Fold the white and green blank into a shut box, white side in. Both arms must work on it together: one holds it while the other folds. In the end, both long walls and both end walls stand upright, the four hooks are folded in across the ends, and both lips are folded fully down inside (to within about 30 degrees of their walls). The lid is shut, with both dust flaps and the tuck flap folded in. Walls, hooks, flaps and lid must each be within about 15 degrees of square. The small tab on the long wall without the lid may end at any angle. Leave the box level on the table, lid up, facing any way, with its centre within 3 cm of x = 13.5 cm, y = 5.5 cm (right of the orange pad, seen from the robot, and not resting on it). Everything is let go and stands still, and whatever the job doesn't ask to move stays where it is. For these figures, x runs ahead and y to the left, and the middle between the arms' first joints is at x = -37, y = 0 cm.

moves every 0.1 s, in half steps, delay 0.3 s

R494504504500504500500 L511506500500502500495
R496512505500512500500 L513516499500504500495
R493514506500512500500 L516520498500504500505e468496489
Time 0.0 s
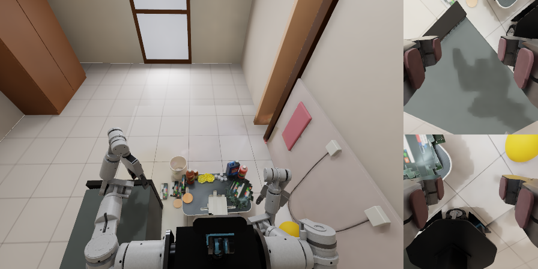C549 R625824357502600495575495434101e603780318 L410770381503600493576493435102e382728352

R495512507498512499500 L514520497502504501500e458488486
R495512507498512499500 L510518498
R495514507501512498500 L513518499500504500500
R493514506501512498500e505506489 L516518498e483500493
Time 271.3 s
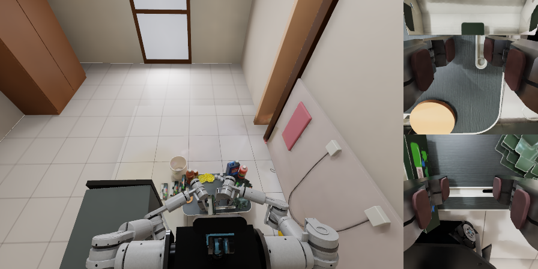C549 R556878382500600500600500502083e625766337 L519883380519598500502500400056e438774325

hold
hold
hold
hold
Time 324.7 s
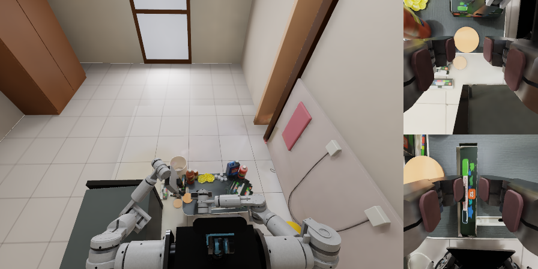C549 R507873393496596529600503502033e589754339 L472838393528596502504501400057e402770332

hold
hold
hold
hold
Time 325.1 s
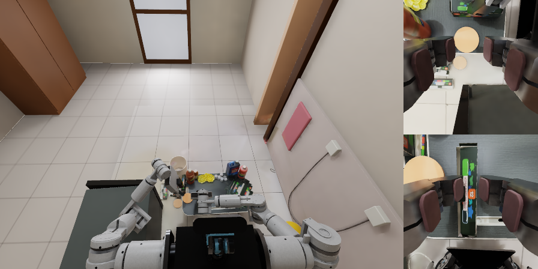C549 R507873393496596529600503502033e589754339 L472838393528596502504501400057e402770332

hold
hold
hold
hold
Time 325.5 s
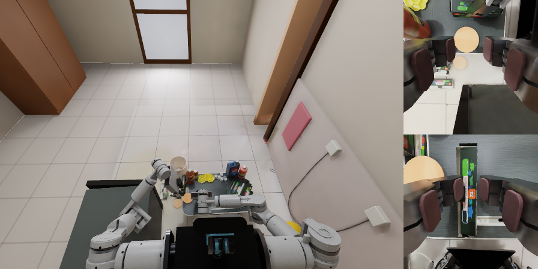C549 R507873393496596529600503502034e589754339 L472838393528596502504501400057e402770332

hold
hold
hold
hold
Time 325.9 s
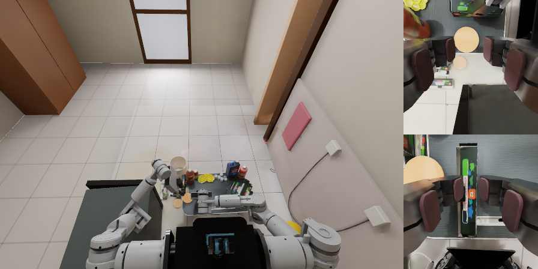C549 R507873393496596529600503502034e589754339 L472838393528596502504501400057e402770332

hold
hold
hold
hold
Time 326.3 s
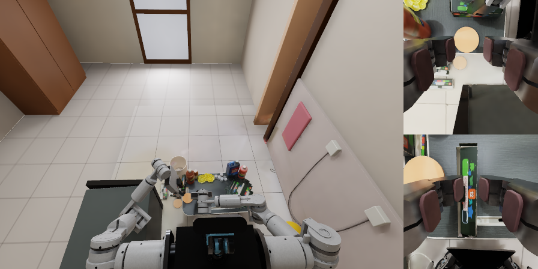C549 R507873393496596529600503502035e589754339 L472838393528596502504501400057e402770332

hold
hold
hold
hold
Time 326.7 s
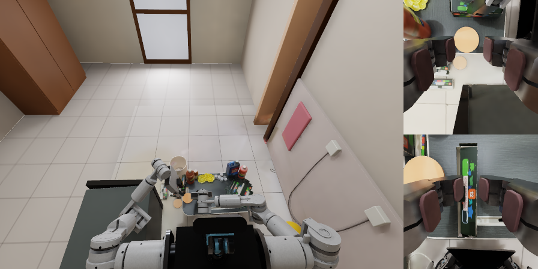C549 R507873393496596529600503502035e589754339 L472838393528596502504501400057e402770332

hold
hold
hold
hold
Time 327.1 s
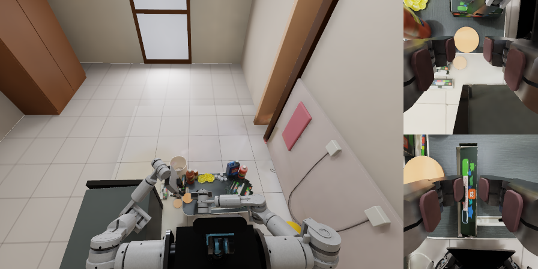C549 R507873393496596529600503502035e589754339 L472838393528596502504501400057e402770332

hold
hold
hold
hold
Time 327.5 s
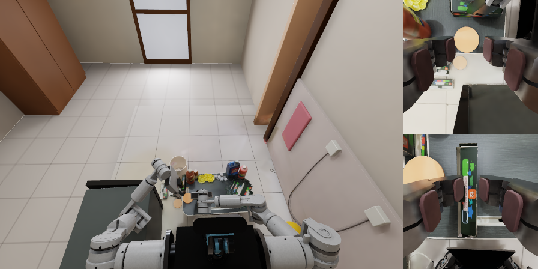C549 R507873393496596529600503502035e589754339 L472838393528596502504501400057e402770332

hold
hold
hold
hold
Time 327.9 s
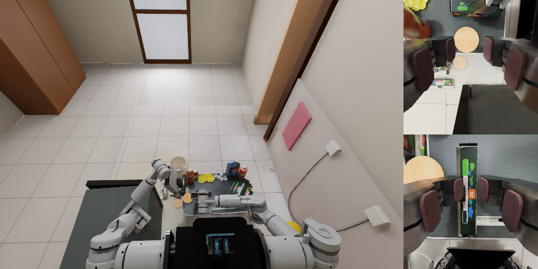C549 R507873393496596529600503502035e589754339 L472838393528596502504501400057e402770332

hold
hold
hold
hold
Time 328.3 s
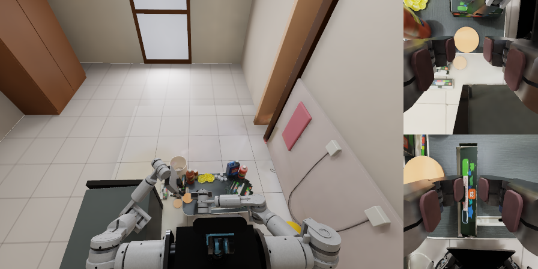C549 R507873393496596529600503502035e589754339 L472838393528596502504501400057e402770332

hold
hold
hold
hold
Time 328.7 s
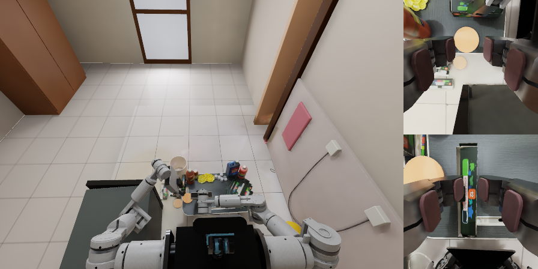C549 R507873393496596529600503502035e589754339 L472838393528596502504501400057e402770332

hold
hold
hold
hold
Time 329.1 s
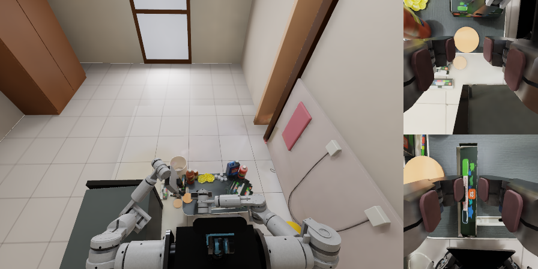C549 R507873393496596529600503502035e589754339 L472838393528596502504501400057e402770332

hold
hold
hold
hold
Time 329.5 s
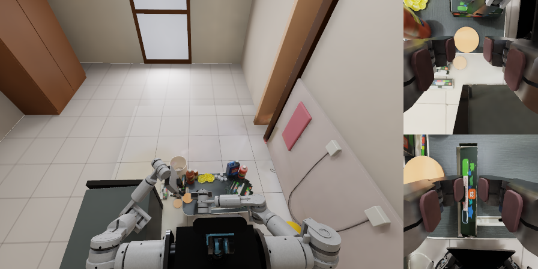C549 R507873393496596529600503502035e589754339 L472838393528596502504501400057e402770332

hold
hold
hold
hold
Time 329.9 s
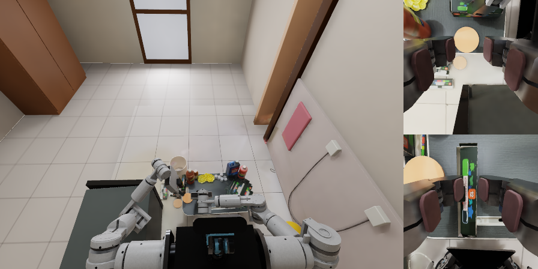C549 R507873393496596529600503502035e589754339 L472838393528596502504501400057e402770332

hold
hold
hold
hold
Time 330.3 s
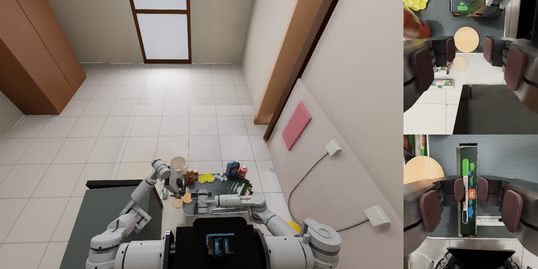C549 R507873393496596529600503502035e589754339 L472838393528596502504501400057e402770332

hold
hold
hold
hold
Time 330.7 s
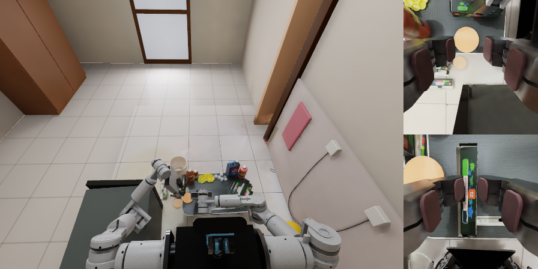C549 R507873393496596529600503502035e589754339 L472838393528596502504501400057e402770332

hold
hold
hold
hold
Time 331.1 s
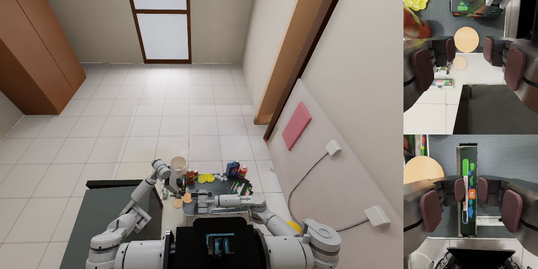C549 R507873393496596529600503502035e589754339 L472838393528596502504501400057e402770332

hold
hold
hold
hold
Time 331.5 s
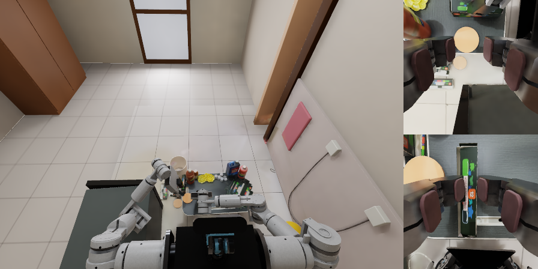C549 R507873393496596529600503502035e589754339 L472838393528596502504501400057e402770332

hold
hold
hold
hold
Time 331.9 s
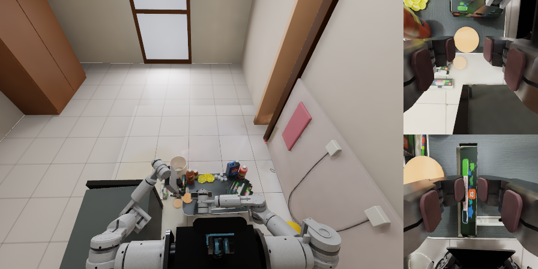C549 R507873393496596529600503502034e589754339 L472838393528596502504501400057e402770332

hold
hold
hold
hold
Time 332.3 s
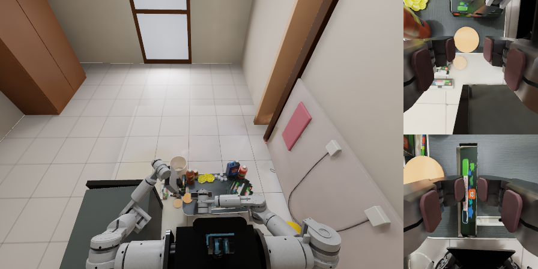C549 R507873393496596529600503502035e589754339 L472838393528596502504501400057e402770332

hold
hold
hold
hold
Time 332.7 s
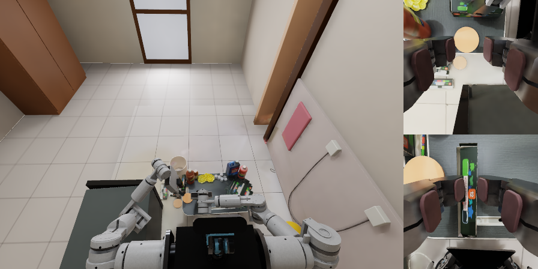C549 R507873393496596529600503502033e589754339 L472838393528596502504501400057e402770332

hold
hold
R498500499
R496502498
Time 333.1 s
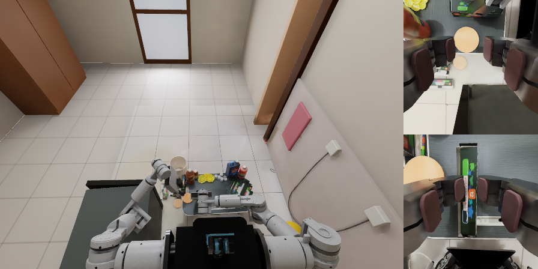C549 R507873393496596529600503502034e589754339 L472838393528596502504501400057e402770332

R497502501
R496502500498500499506
R496502500
hold
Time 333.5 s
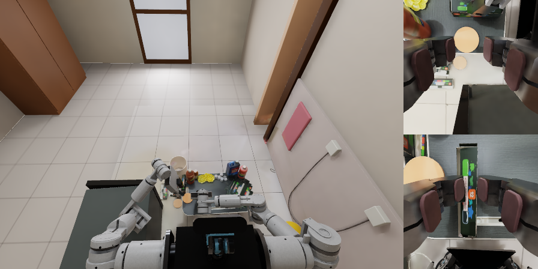C549 R507873393497596529600503501034e589754339 L472838393528596502504501400057e402770332

hold
hold
hold
hold
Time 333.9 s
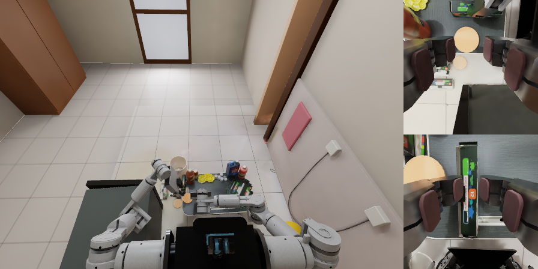C549 R506874393497596528600503501036e588753339 L472838393528596502504501400057e402770332

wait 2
R498500499
R496500500
R496500500
R496498500
R496498500
R496500498
hold
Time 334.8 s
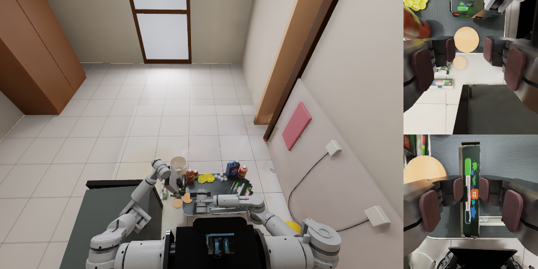C549 R506874393497596528600503501036e587753339 L472838393528596502504501400057e402770332

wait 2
R500502500
hold
R500504500
R500504500
R500500500
R500500500
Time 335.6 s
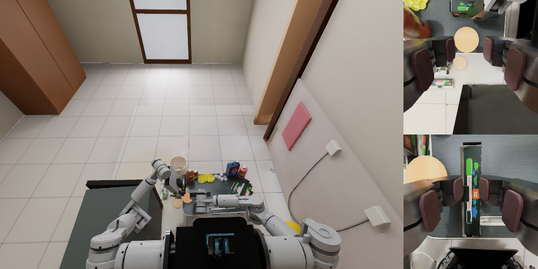C549 R505874393497596528600503501036e586753338 L472838393528596502504501400057e402770332

hold
hold
R500502500
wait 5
R502502501
R504502500
R504500500
R504500500502500501500
R504500500
R506500501
R504500502
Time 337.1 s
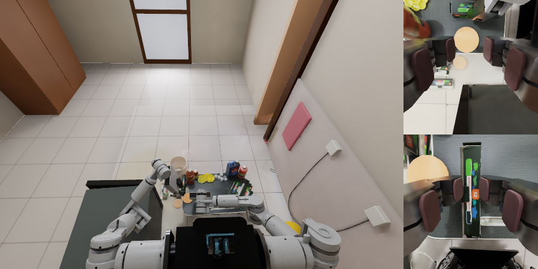C549 R504874393496596529600504502036e587753338 L472838393528596502504501400057e402770332

R504500502501500498506
R504498502500500500506
R503498499
R503500499499500502505
